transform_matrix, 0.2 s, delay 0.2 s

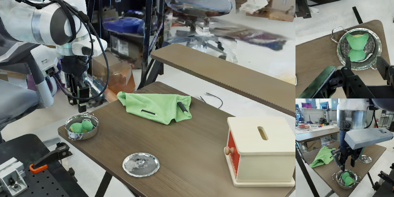R 451 268 97, 0 0 -100, 13 99 0, 49. Camera 97 -582 649, 49 71 -51, 82 -57 0
matrix: -0.992 0.128 -0.004 0.451 0.128 0.992 -0.002 0.268 0.004 -0.003 -1.000 0.097; gripper: 0.049

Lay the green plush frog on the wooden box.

matrix: -0.992 0.125 -0.005 0.451 0.125 0.992 -0.003 0.267 0.004 -0.003 -1.000 0.069; gripper: 0.048
